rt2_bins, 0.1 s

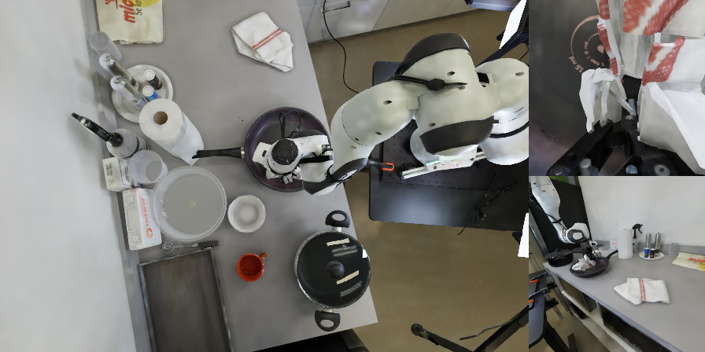R 516 123 18, 1 -2 -100, -45 89 -2, 33. Camera 554 298 1185, 1 -13 -99, -100 -8 0

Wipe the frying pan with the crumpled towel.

0 128 128 128 128 128 128 255
